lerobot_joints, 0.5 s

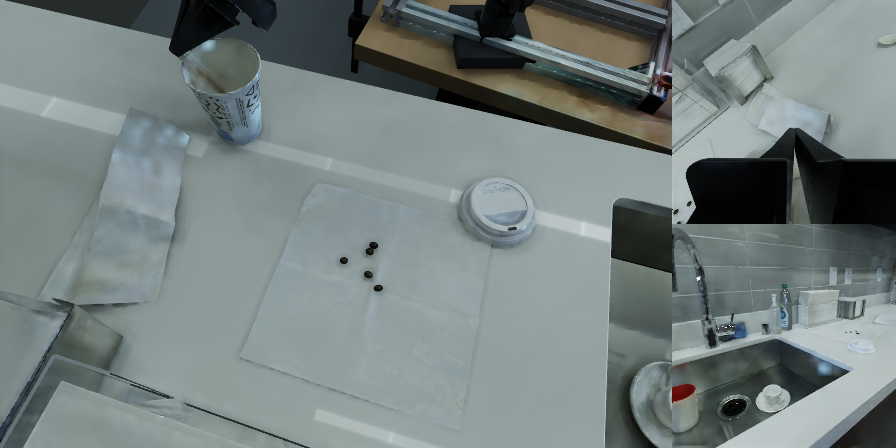R joints -63 109 94 -16 -17 16, 298 -473 132, 64 -59 -49, -77 -51 -38, 0. Camera 720 -320 516, -46 3 -89, 3 100 2
{"j1.pos": -63.0, "j2.pos": 108.9, "j3.pos": 94.0, "j4.pos": -16.0, "j5.pos": -17.3, "j6.pos": 15.7, "grip.pos": 0}

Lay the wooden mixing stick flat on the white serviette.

{"j1.pos": -63.2, "j2.pos": 109.0, "j3.pos": 100.4, "j4.pos": -21.6, "j5.pos": -17.4, "j6.pos": 15.3, "grip.pos": 0}
